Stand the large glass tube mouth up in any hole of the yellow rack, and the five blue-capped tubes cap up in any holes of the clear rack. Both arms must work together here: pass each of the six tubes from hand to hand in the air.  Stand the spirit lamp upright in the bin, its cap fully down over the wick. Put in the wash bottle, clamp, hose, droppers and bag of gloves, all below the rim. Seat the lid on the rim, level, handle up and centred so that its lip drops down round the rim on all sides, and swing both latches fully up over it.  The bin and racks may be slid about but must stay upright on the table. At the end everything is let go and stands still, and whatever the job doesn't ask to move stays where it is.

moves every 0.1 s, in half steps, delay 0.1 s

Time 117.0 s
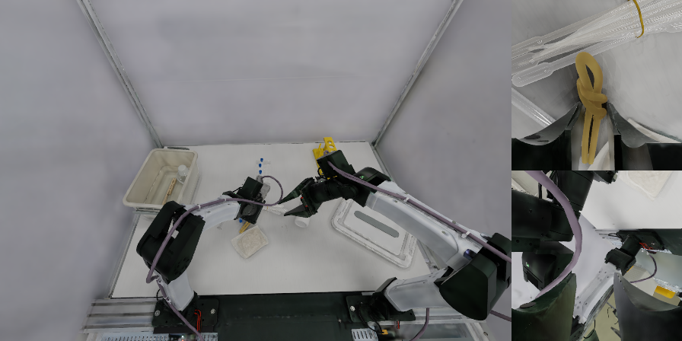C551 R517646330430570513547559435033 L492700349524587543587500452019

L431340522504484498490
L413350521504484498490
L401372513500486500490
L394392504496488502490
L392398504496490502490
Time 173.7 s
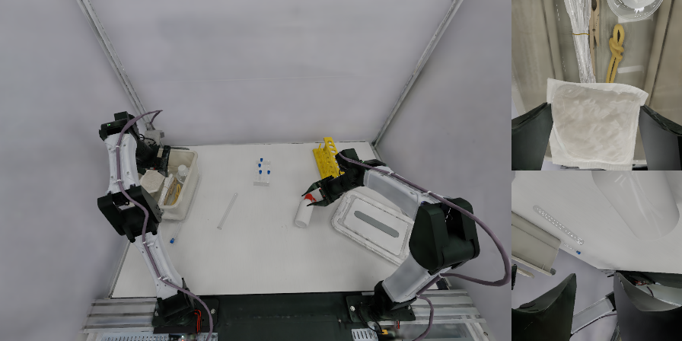C551 R542671352444582513543542420033 L398659375503593537600500492079

L504496498
L502496500
L502496500
L502496500
L502496500
L500496500
L498496500
L500496500
L500496500
L500496500
L502526500
L504556502
L504568502
L497580512
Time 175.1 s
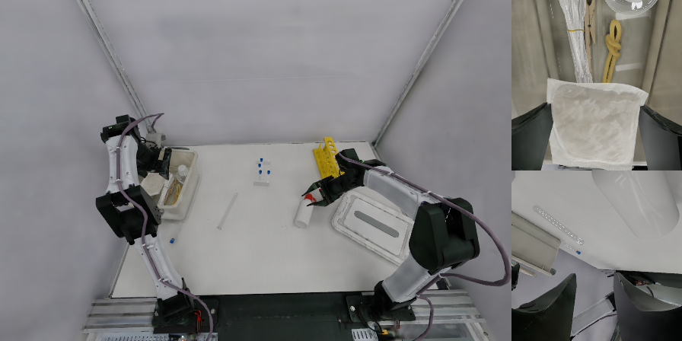C551 R542671352444582513543542420033 L400663373504594535600498492079

L493586524508500504490
L493576522508500504490
L493578522508500504490
L493580524510500505490
L493572518508500504490
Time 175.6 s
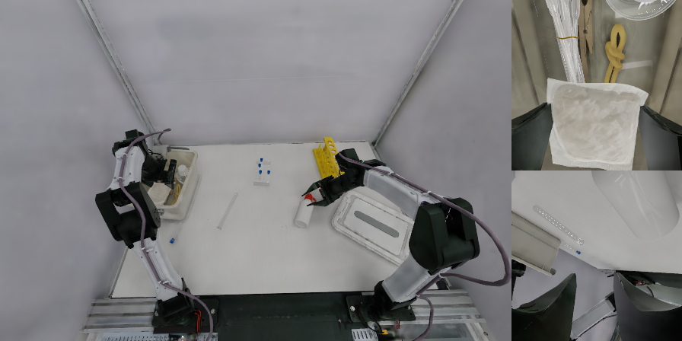C551 R542671352444582513543542420033 L399677373505594534600498492079

L495566516506500504490
L495556516508500504490
L495550514506500504490
L500548508
L500534508
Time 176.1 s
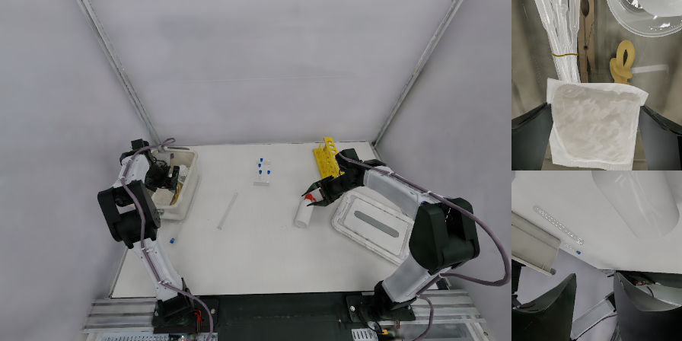C551 R542671352444582513543542420033 L399687374504593536600499492079

L500532506
L502532500
L502532496
L504530496
L504528494
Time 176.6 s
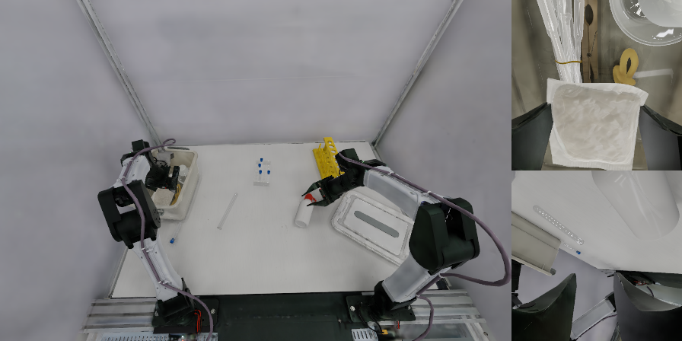C551 R542671352444582513543542420033 L398688375503592539600501492079

L504528494496500500514
L504528494496500500510
L504524494496500500510
L502516498
L502512500
